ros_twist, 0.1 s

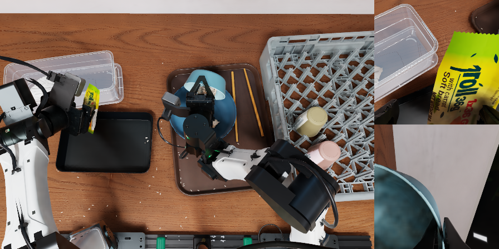R 411 2 179, 100 -7 -6, 6 9 99, 4. L 332 298 202, 63 -29 -72, -40 -92 1, 61. Camera 26 39 914, 34 0 -94, 0 -100 0

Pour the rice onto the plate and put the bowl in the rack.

right_twist: {linear: {x: -0.032, y: 0.008, z: 0.000}, angular: {x: -0.11, y: -0.38, z: -0.02}}
right_gripper: {position: 0.000}
left_twist: {linear: {x: 0.000, y: 0.000, z: 0.000}, angular: {x: 0.00, y: 0.00, z: 0.00}}
left_gripper: {position: 0.062}
